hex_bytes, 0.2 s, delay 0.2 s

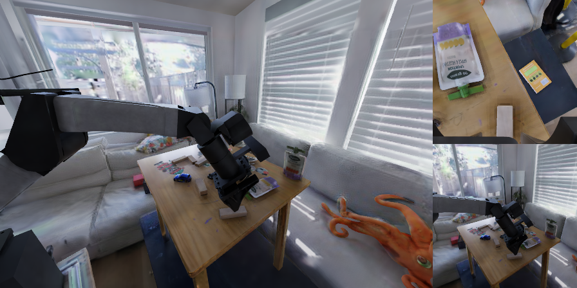R 35 308 329, 50 86 8, 16 0 -99, 52. Camera 355, -1 38 93, 100 3 0

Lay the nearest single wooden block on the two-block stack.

7EB8008218017F28014BD
